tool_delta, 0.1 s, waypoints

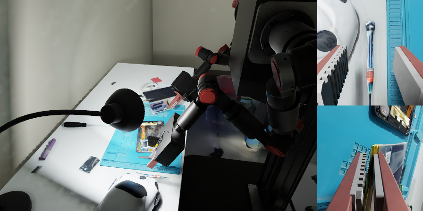R 63 558 887, -66 65 -39, -63 -75 -20, 5. L -20 530 509, -50 86 6, 14 1 99, 33. Camera 608, 0 53 85, 100 0 0

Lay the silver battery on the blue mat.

R498486514501499500495 L497499501500499501499
